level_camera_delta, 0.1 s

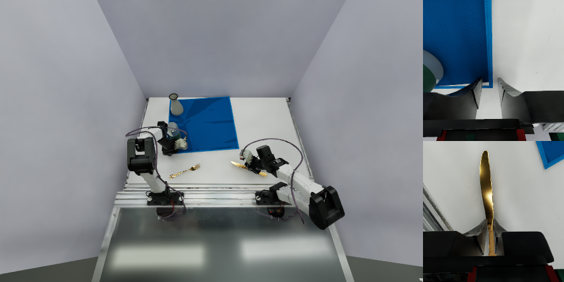R 224 937 354, -50 81 29, 41 -7 91, 13. L -271 956 471, 27 96 2, 9 -1 -100, 33. Camera 972, 0 86 50, 100 0 0

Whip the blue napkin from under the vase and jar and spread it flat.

R501516499488499495487 L500500500500501500487
